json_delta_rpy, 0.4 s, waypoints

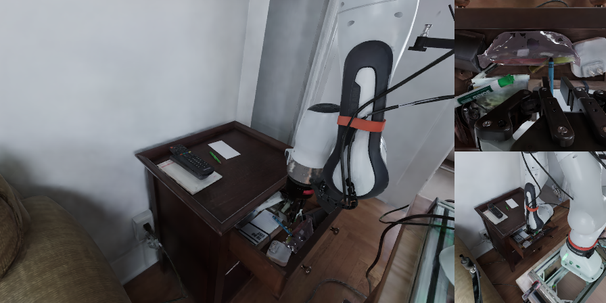R 347 -1 207, 0 0 -100, -1 100 0, 21. Camera 185 462 691, 58 -62 -52, -69 -72 8

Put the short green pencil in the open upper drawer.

{"arm": {"position": {"x": 6.6, "y": -0.5, "z": 117.6}, "rotation": {"roll": 0.3, "pitch": -0.1, "yaw": -0.8}, "grip": 0.45}}
